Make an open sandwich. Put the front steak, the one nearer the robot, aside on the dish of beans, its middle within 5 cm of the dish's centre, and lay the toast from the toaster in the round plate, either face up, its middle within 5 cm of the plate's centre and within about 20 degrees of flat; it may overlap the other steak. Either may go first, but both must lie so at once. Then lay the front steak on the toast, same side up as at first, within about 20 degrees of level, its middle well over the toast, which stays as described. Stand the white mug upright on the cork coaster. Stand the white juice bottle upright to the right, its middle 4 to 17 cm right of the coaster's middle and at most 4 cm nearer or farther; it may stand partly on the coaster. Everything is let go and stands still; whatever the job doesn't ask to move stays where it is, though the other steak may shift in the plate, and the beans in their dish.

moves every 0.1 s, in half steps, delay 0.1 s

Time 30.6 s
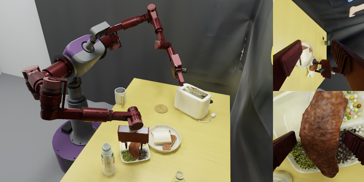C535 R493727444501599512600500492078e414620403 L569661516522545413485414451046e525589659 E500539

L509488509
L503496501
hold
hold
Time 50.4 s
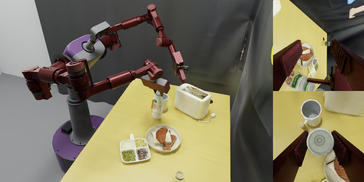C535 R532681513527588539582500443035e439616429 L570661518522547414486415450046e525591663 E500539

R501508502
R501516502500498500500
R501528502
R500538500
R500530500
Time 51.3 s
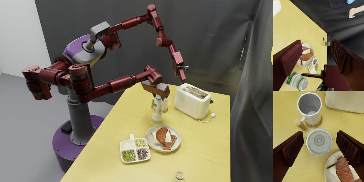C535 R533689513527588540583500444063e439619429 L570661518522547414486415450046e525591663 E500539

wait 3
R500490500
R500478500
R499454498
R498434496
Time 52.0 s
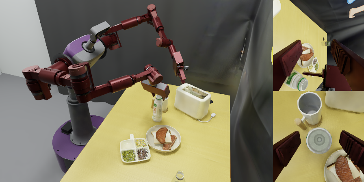C535 R532685513526588539583500444063e438617428 L570661518522547414486415450046e525591663 E500539

R480426472
R464428446
R462444438
R463460440
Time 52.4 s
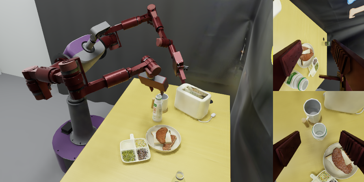C535 R526671504527588539583500444063e433611424 L570661518522547414486415450046e525591663 E500539

R473476457
R485486474
R492494488
hold
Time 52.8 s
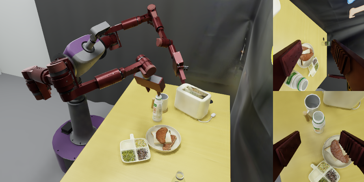C535 R522668497527588539583500444063e427609418 L569661518522547414485415450046e525591663 E500539

hold
hold
hold
hold
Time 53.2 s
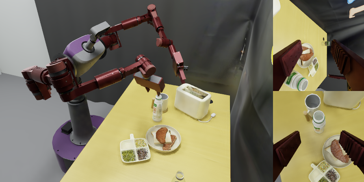C535 R522668497527588539583500444063e426609418 L569661518522547414485415450046e525591663 E500539

hold
hold
hold
hold
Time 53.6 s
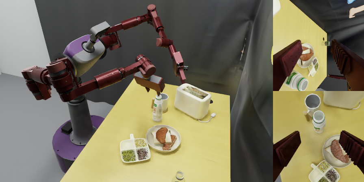C535 R522668497527588539583500444063e426609418 L569661518522547414485415450046e525591663 E500539

hold
hold
hold
hold
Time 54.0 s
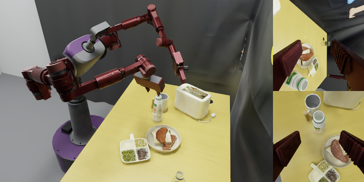C535 R522668497527588539583500444063e426609418 L569661518522547414485415450046e525591663 E500539

done
